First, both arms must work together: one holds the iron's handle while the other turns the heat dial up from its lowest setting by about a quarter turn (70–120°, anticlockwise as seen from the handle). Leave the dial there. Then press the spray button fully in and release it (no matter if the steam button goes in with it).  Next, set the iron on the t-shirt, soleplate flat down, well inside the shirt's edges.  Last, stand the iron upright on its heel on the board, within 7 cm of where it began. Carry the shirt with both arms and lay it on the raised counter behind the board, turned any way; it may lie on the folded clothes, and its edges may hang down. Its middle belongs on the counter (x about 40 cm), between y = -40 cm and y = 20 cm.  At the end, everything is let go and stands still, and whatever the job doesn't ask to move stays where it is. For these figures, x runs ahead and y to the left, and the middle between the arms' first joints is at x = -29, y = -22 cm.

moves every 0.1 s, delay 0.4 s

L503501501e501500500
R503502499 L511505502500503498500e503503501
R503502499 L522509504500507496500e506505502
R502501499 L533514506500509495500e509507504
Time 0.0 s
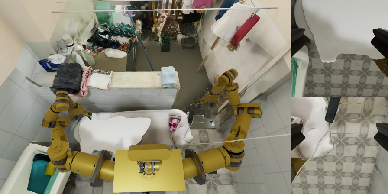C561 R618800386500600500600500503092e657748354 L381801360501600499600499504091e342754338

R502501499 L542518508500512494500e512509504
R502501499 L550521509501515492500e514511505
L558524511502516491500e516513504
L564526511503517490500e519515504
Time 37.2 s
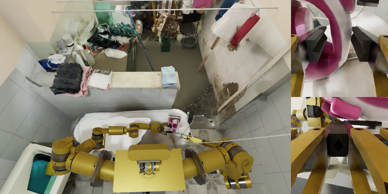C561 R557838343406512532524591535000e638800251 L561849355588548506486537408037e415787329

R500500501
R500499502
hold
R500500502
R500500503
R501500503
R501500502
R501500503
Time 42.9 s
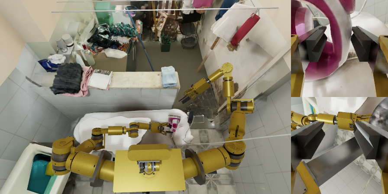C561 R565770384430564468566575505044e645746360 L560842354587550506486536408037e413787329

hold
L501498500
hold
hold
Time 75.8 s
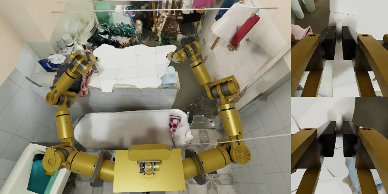C561 R547741461497577564590530468009e596696360 L405741457498577564598489517009e371706356

R501514502498500500492 L500512503499500501492
R501511502 L500510502
R500510501 L500510501
R500512500499501501492 L500511500499500500492
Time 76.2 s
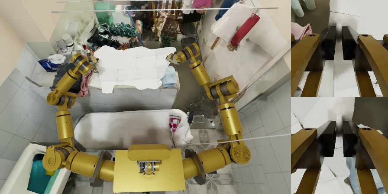C561 R547747462497578563590530468009e596699361 L404746458497578562598490517009e371709356

R500513500 L499511500
R501512501 L499510501499500500492
R501511501499500501492 L499509501498500501492
R502511500 L499508501
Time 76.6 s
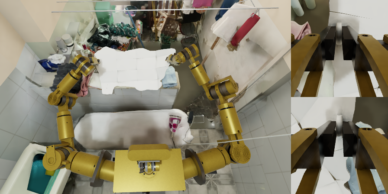C561 R547751463497579561590529467009e597701362 L405750458497579562598491516009e371710357

R502509500 L500507500
R501508500499501501492 L500507500
R501507501 L500506500
R501506500 L500505500
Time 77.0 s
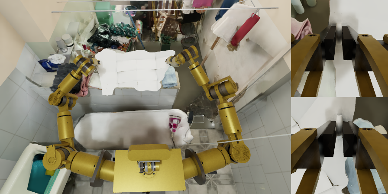C561 R547756463496579561590530467009e598703363 L404753459496580560598492517009e371712357

R500506500 L499505501499500500492
R501505500 L499505501
R500505500 L500504500
R500504500 L500503500
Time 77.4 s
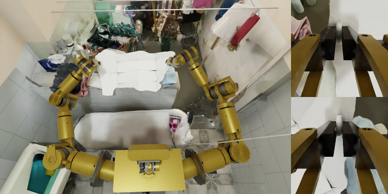C561 R547759463496580560590530467009e599705363 L404755459496580560598492517009e371713357

R501504500 L500504500
R501503500499501501492 L500503500
R501503500 L500503500499500500492
R499502500 L500502500
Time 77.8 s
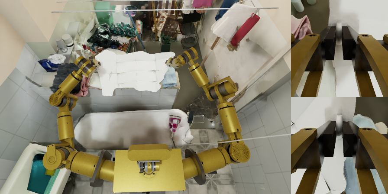C561 R547761464496580560590530467009e599706364 L404757459496580560598492517009e371714357

R500503500 L500502500
R500503500 L501502500
R500502500 L500502500
R500502499 L500502500
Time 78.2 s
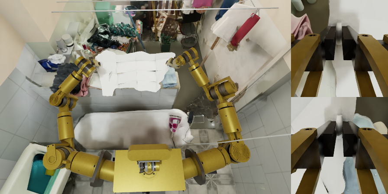C561 R548762464496581559589530466009e599707364 L403758459496581559598492518009e370714357

R501503500 L500502500499500501492
R501503500 L500503500
R500502500
R500502500 L501502500
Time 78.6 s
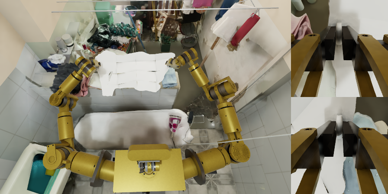C561 R548763464495581559589530466009e599707364 L403759459496581559598492517009e371714357

R500503499499500501492
L500501500
hold
hold
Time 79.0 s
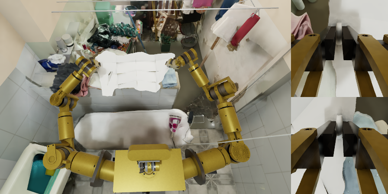C561 R548764464495581559589530466009e600708364 L403759459495581558598493518009e371714357

hold
hold
hold
hold
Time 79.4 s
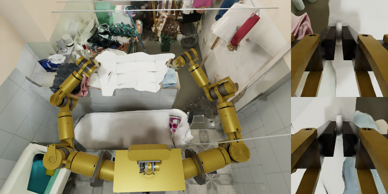C561 R548764464495581558589530466009e600708364 L403759459495581558598493518009e371714357

R500500500500500500515 L500501500500500500514
R500500501500500500515 L500500500500500500514
R500500500500500500512 L500500500500500500512
hold
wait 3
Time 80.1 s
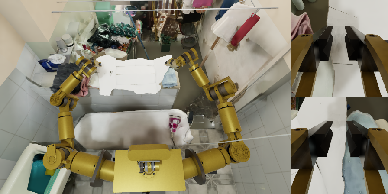C561 R548764464495581559589531466022e600708364 L403760459496581558598493517021e371714357

R500498499500500500519 L500498499500500500520
R500496497500500500519 L501496497500500500520
R500489492500500500512 L501489492500500500513
R501483489 L500483488
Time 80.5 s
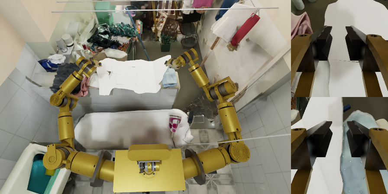C561 R548764464495581559589531466025e600708364 L403760459496581558598493517024e371714357

R501473484 L501473484
R501467479 L502467479
R501466480 L502466479
R502469481 L502468481
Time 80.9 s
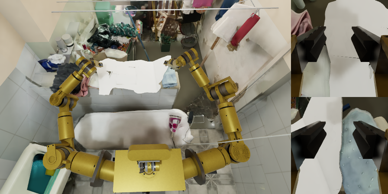C561 R548761461495581558589530466040e601706364 L404757456495582557598494517039e371712357

R501481490 L501481490
R500493499 L501493499
hold
hold
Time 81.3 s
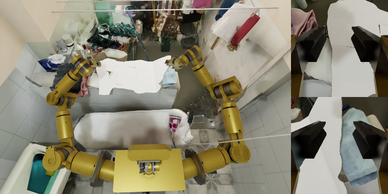C561 R549748451495581558589530466040e604701363 L404744447495582557598494517039e370707356

hold
hold
hold
hold
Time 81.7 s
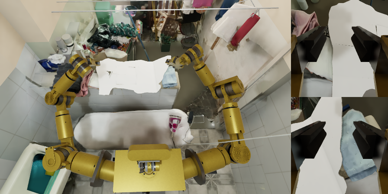C561 R549746451495581558589530466040e604700363 L404742446495581558598494517039e370705355

hold
hold
hold
hold
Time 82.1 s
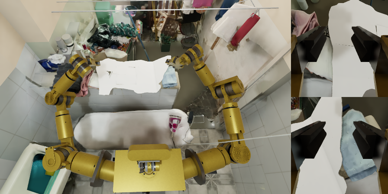C561 R549746451495581558589530466040e604700363 L404742446495581558598494517039e370705355

hold
hold
hold
